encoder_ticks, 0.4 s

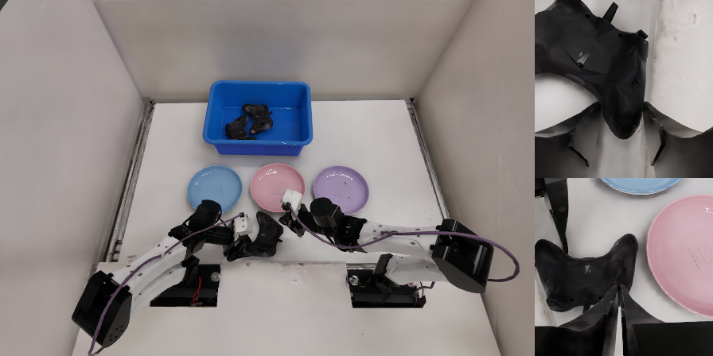R joints 61 71 26 23 -6 -4, 160 13 102, 36 84 -40, 92 -38 2, 2. L joints -30 44 8 -12 48 26, 91 115 37, 1 -88 -48, -97 -13 21, 46. Camera -175 39 967, 49 2 -87, 3 -100 -1
2741,2860,2339,2304,1979,2000,2,1702,2545,2139,1914,2600,2342,46

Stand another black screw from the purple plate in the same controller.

2811,2894,2280,2442,2060,2054,0,1702,2545,2139,1914,2600,2342,43
